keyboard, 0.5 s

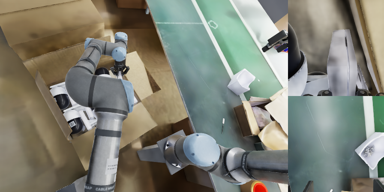R 664 381 430, -1 100 0, 99 1 16, 87. L 54 979 544, 8 92 -37, 98 0 21, 26. Camera 727, 22 90 38, 97 -24 0

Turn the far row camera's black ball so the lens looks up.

L> r28 x25
